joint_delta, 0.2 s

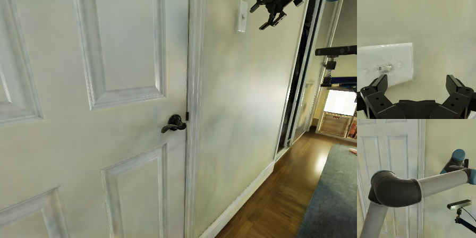R joints -226 -68 65 -134 -57 63, 728 -365 529, 82 -6 -57, -57 5 -82, 85. Camera 407 526 357, 62 -71 -32, -75 -66 1

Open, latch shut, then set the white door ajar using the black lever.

R560459579429450533499
